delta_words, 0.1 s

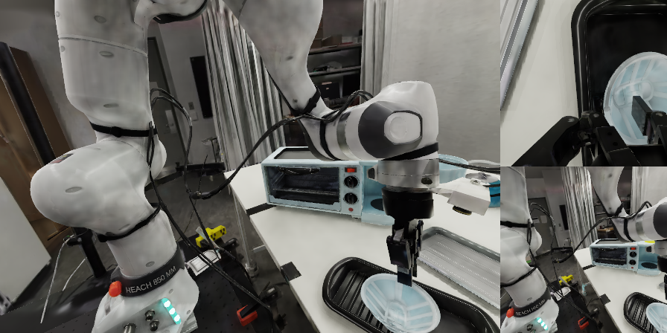R 241 360 298, -9 96 -26, -73 -24 -64, 35. Camera 426, -5 32 95, 99 16 0

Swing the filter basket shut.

R right 14 up 75 away 7 tipaway 3 cw 2 open 1
